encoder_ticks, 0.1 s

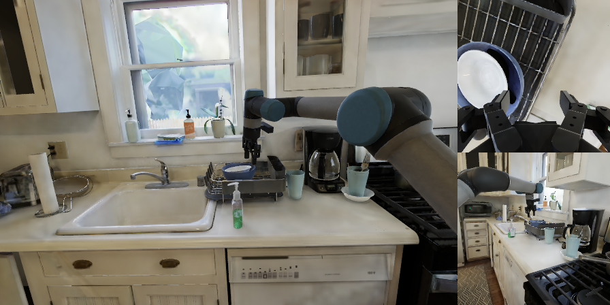R joints -183 -41 39 -100 -92 97, 866 78 218, 19 -4 -98, -96 18 -20, 65. Camera 59 637 476, 85 -48 -22, -50 -87 -5
-38,1587,2492,915,1006,3150,65

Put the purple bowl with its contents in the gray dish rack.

-38,1566,2520,908,1007,3145,85
